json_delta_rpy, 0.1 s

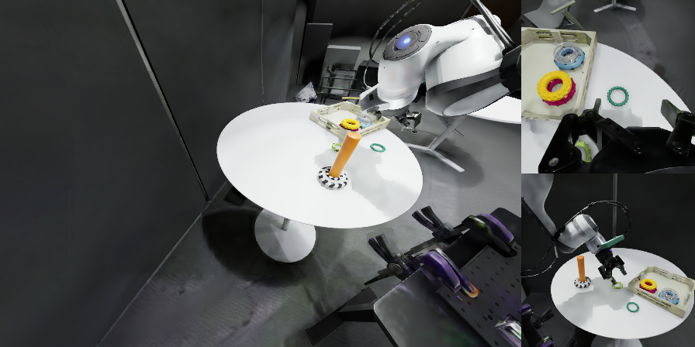R 561 -160 151, 11 -70 -71, -99 -16 0, 87. Camera 278 509 437, 63 -29 -72, -42 -91 1

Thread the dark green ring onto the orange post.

{"arm": {"position": {"x": 1.6, "y": -7.4, "z": -12.1}}}
